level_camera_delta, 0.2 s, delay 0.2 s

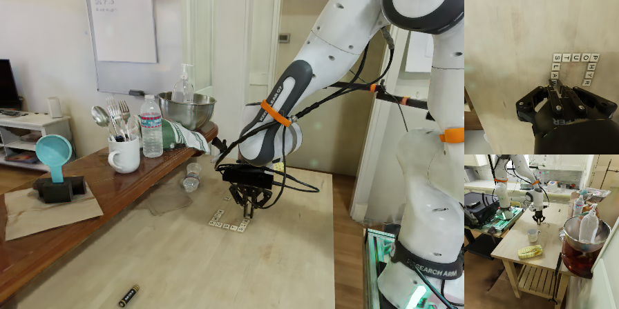R 72 493 749, 0 100 -1, -95 0 31, 17. Camera 517, 1 37 93, 100 -4 0

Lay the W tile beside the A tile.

R497506508501499501490
